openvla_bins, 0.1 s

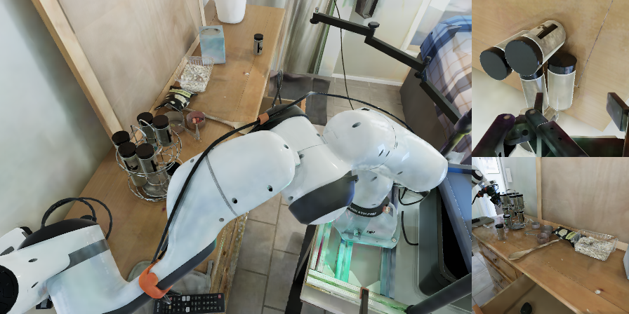R -400 252 685, -27 23 93, -1 97 -24, 68. Camera 1074, 0 -64 -77

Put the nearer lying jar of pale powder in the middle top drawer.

128 128 128 129 128 128 199
